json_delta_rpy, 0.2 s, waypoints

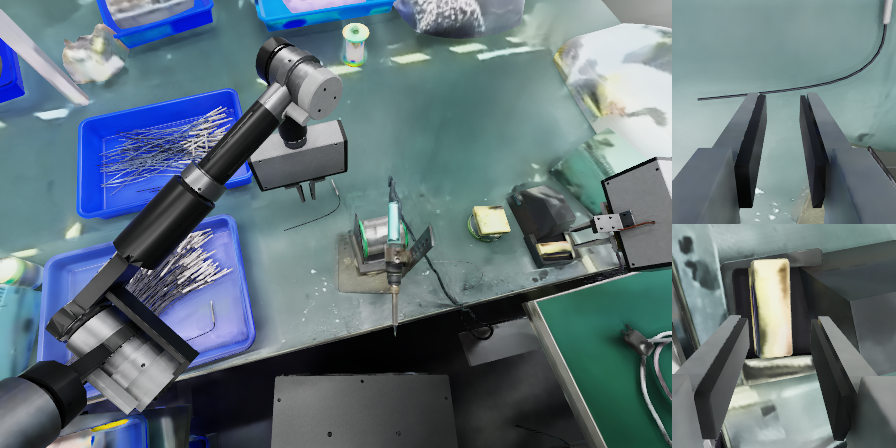R 455 -376 92, 10 17 -98, 99 3 10, 24. L 551 131 84, -5 -4 -100, 24 -97 2, 14. Camera 257 79 638, 39 -1 -92, -1 -100 0

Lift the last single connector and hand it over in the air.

{"right": {"position": {"x": -0.8, "y": 1.4, "z": -1.8}, "rotation": {"roll": 0.0, "pitch": -0.2, "yaw": 0.0}, "grip": 0.29}, "left": {"position": {"x": -40.5, "y": 33.4, "z": -8.9}, "rotation": {"roll": -0.4, "pitch": 0.3, "yaw": -0.1}, "grip": 0.15}}
